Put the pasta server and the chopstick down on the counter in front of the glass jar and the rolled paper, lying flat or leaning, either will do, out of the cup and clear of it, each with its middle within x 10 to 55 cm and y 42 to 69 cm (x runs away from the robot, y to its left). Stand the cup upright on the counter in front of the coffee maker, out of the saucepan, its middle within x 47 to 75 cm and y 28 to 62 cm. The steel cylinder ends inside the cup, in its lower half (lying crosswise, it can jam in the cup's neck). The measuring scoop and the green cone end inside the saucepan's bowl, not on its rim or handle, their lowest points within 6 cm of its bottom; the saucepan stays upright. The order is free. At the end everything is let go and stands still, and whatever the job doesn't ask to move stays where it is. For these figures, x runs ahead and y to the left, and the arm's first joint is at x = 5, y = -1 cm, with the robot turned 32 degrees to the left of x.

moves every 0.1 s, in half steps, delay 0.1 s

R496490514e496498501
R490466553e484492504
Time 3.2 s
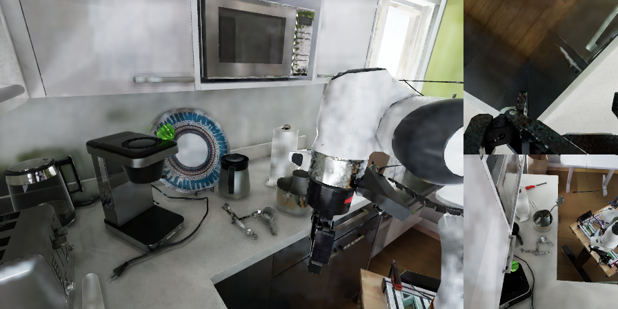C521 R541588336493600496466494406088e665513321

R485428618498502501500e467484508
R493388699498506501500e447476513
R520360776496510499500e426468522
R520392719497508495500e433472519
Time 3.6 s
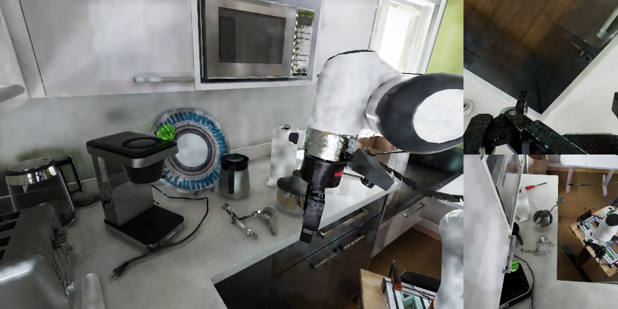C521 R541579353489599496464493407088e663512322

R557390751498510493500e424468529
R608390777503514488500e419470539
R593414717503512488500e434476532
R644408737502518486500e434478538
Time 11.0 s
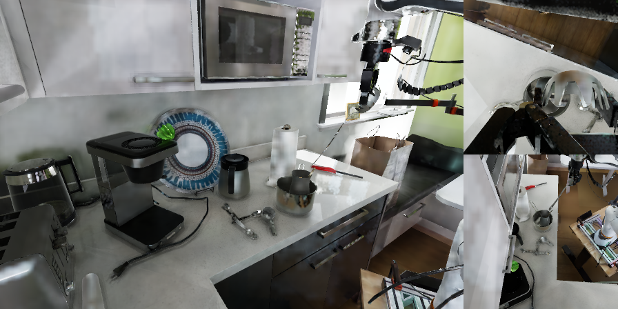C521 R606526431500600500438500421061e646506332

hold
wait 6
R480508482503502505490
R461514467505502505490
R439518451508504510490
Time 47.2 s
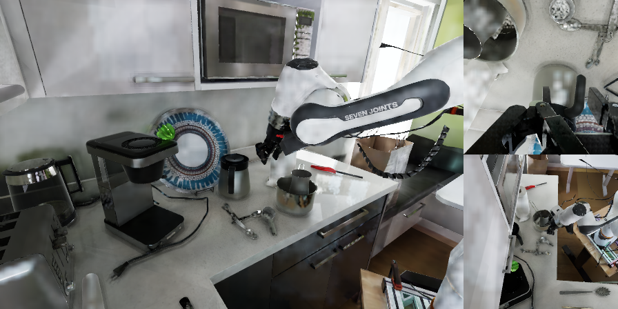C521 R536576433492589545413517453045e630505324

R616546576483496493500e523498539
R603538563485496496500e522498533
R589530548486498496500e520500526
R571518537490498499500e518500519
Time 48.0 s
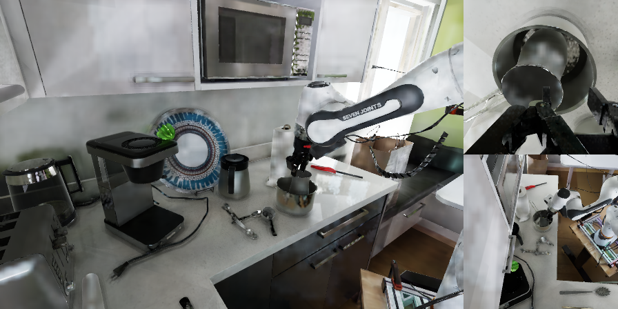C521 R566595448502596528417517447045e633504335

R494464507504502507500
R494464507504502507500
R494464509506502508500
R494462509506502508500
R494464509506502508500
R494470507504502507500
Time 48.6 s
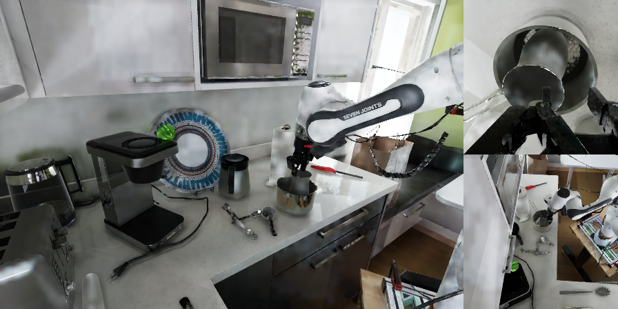C521 R566594449501596529417517447045e634504335

R495482503
R496494499
R496502499
R498506499
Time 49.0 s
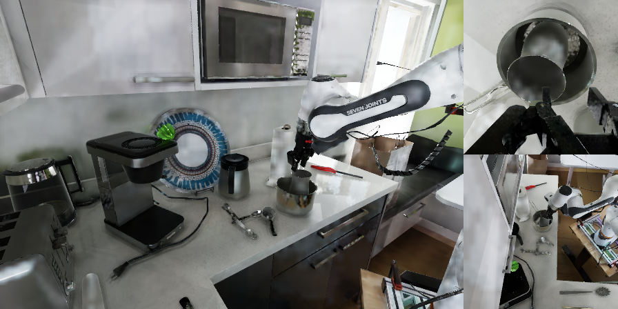C521 R566590449499595530416516448045e635504334

R498506499
R500506500
R500506500
R499506502
R499506502
R499504502
hold
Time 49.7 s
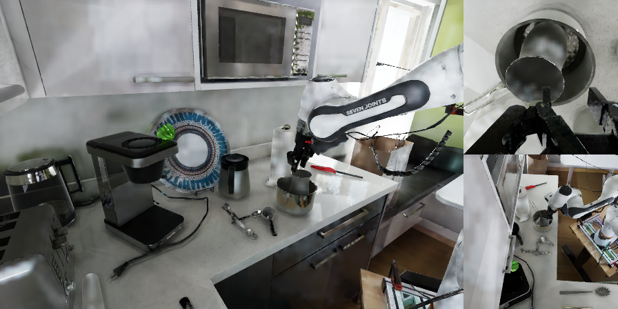C521 R566591449499595530416515448045e635504334

hold
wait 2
R498520508
R498542516
R499560520
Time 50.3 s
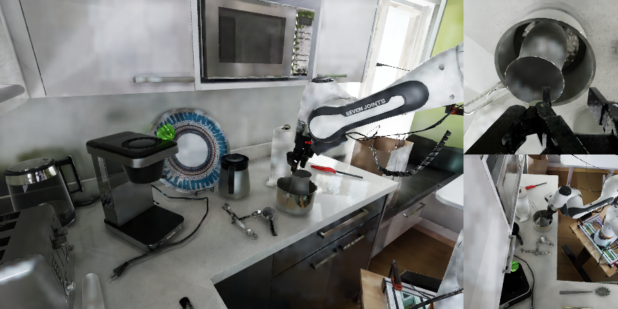C521 R565592449499595530416515448045e634504335

R500570525
R500564523
R501556521
R502540517
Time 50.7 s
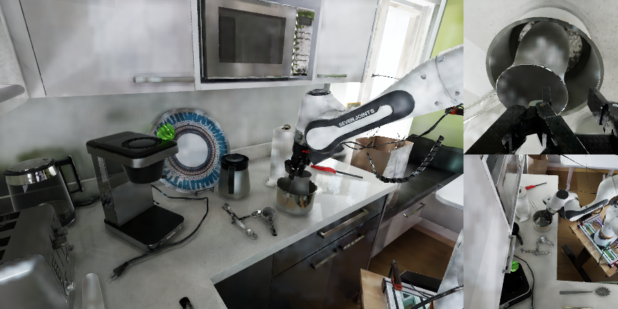C521 R565601452498596529416515448045e631505339

R503530513
R504516509502500499460
R505508505502500499460
R505502503502500499460
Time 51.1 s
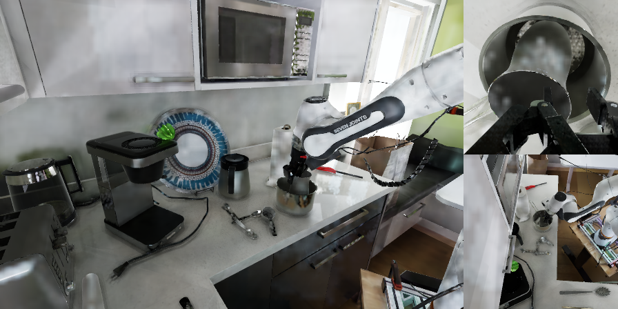C521 R564606454498596529416515448037e629505342

R507498504501500498468
R507498504501500498477
R507498504501500498488
R505498503501500498495
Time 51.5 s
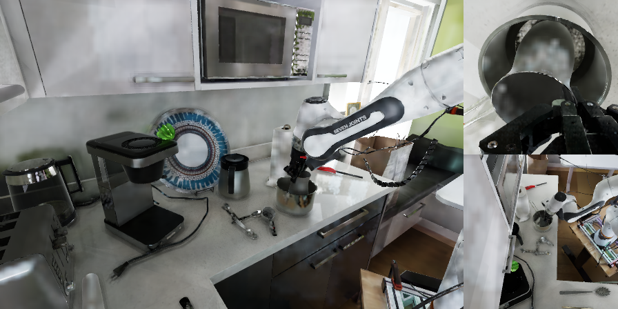C521 R564606454498596529416515448005e628505342

R506498502501500498495
R506498502501500498495
R504498501
hold
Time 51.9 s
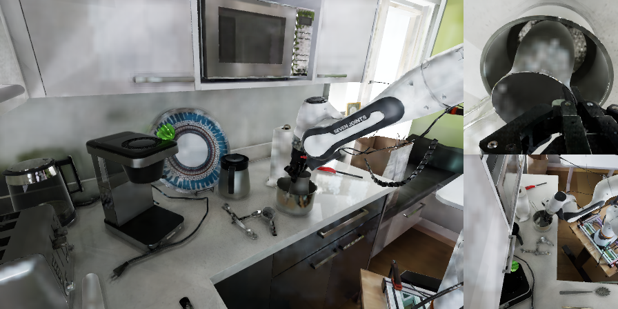C521 R565606454498596529416515448005e628505342

hold
hold
R498476499
R498454501
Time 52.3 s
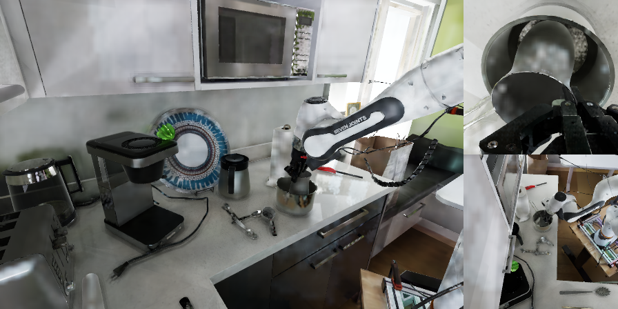C521 R565606454499595530416515448005e629505342

R497414503
R497380503
R498356501
R496346499
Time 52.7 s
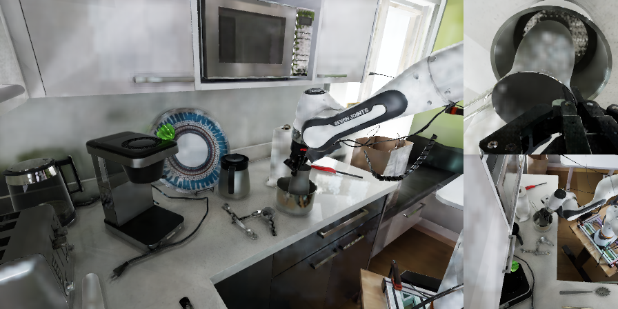C521 R565597456500595530416516449005e630505340

R493366496
R491390494
R489432493
R489466493495496503495
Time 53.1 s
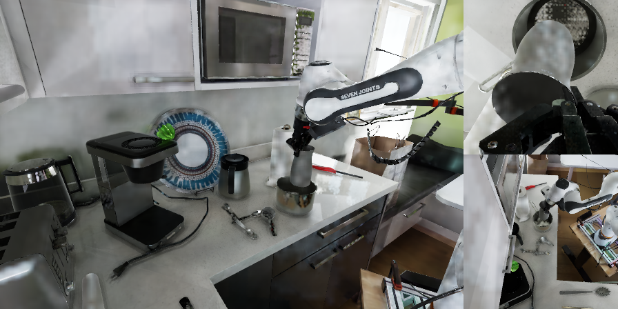C521 R565578457500595532416518449005e632504337

R488486491495496503495
R490494491495498503495
R490494491495498503495
R490494491495498503495
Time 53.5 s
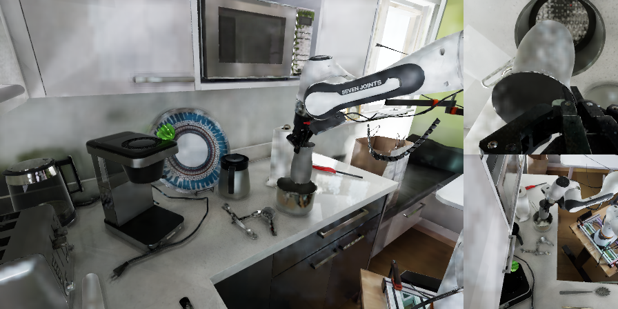C521 R565576457500595532416518449005e633504336

R489494493
R491494495
R494496498
hold
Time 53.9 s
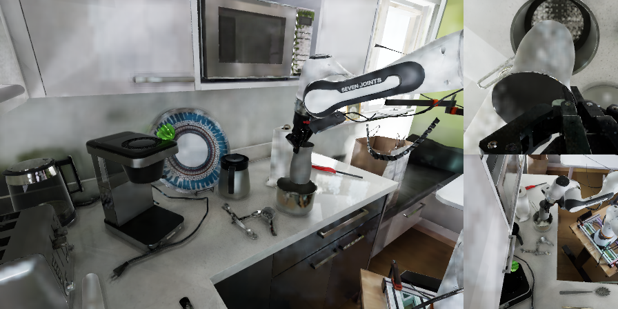C521 R564575455499595530416516448005e633504336

hold
R503502503
hold
hold
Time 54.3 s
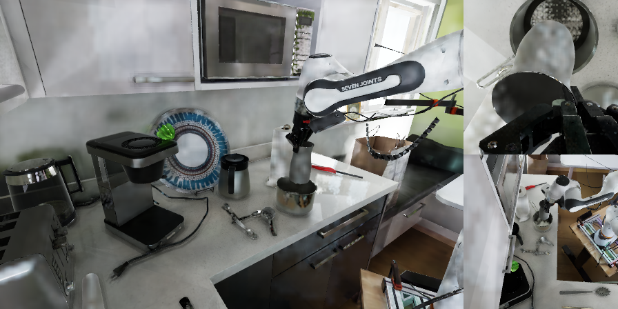C521 R564575455499595530416516448005e633504337

hold
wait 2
R477502486500498500495
R458502472
R435502456500496500495
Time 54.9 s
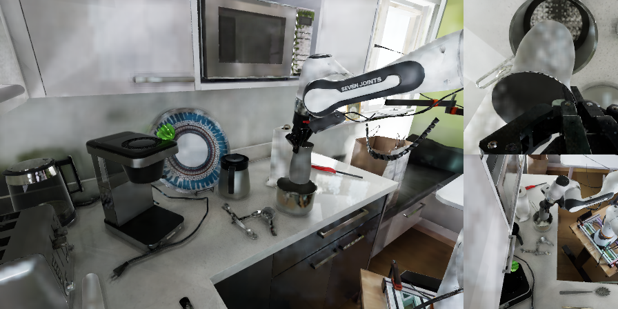C521 R563575455499595530416515447005e633504337

R423502446500496500495
R418502443
R440502459
R442500460500502500495
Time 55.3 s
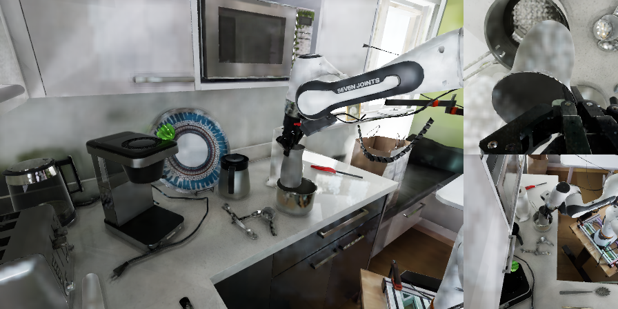C521 R552575447497595530419515443005e631504336

R440500461
R429500454500502500495
R442500462
R439502459
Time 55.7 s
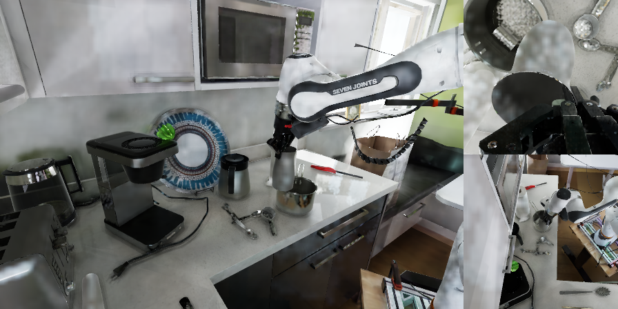C521 R542576441497596529421515441005e630504337

R437502458500504500495
R427502454502502501495
R439500463
R438500461
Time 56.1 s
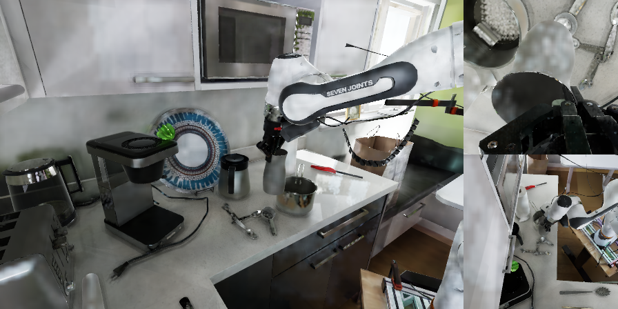C521 R533576434496596529422515439005e627505337

R436500460500502500495
R429500454
R443500464
R438500463502504501495
